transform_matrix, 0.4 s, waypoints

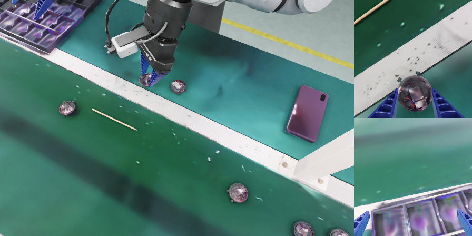R 439 -218 99, 81 13 -57, 15 -99 -1, 103. L 310 165 38, 41 -8 -91, -21 -98 -1, 41. Camera 500 492 535, -31 -33 -89, -74 67 1
right matrix: 0.567 0.152 0.810 0.439 0.082 -0.988 0.129 -0.218 0.820 -0.007 -0.572 0.099; gripper: 0.103
left matrix: 0.888 -0.209 0.409 0.310 -0.193 -0.978 -0.081 0.165 0.416 -0.007 -0.909 0.038; gripper: 0.041

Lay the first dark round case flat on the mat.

left matrix: 0.888 -0.212 0.408 0.289 -0.194 -0.977 -0.086 0.150 0.417 -0.003 -0.909 0.029; gripper: 0.028
